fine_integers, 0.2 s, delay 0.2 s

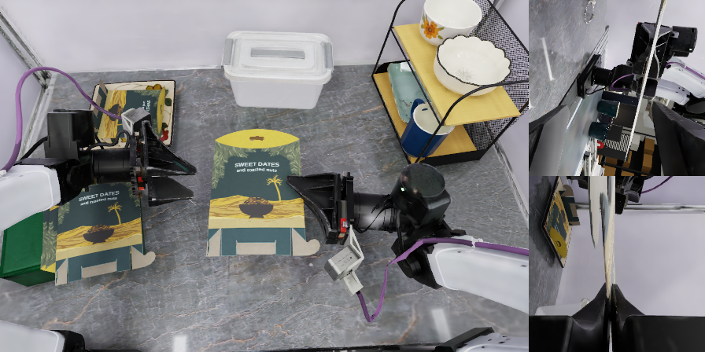R 266 -51 196, 10 99 -4, -1 4 100, 2. L 291 130 170, 20 -95 -25, 11 -23 97, 67. Camera -2 -8 707, 49 1 -87, 0 -100 -1
26622,-5137,19586,958,22051,21280,175,29071,13031,17045,18095,2421,999,6705

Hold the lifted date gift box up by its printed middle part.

27080,-3418,21004,1340,21749,21687,0,27235,11431,21012,16031,790,600,6574
